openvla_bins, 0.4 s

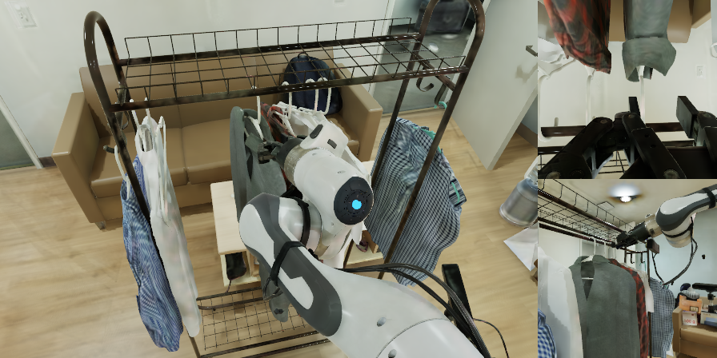R 15 -90 802, -32 -36 88, -94 23 -25, 40. Camera 1426, 0 -72 -69

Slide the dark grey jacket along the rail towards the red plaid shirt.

132 135 120 128 128 128 117
